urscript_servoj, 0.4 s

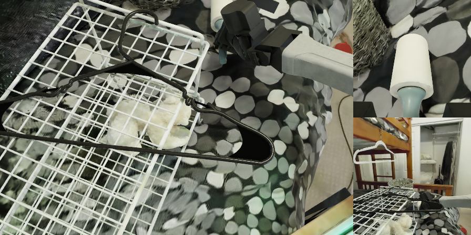R joints 17 142 122 -18 31 48, 635 134 387, 80 -29 -53, -52 -77 -37, 20. Camera 209 503 1074, 37 -20 -91, -48 -88 0
servoj([0.2989, 2.4808, 2.1250, -0.3105, 0.5361, 0.8304])
rq_move(186)

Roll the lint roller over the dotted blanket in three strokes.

servoj([0.2562, 2.5452, 2.2655, -0.4806, 0.3663, 0.8381])
rq_move(255)
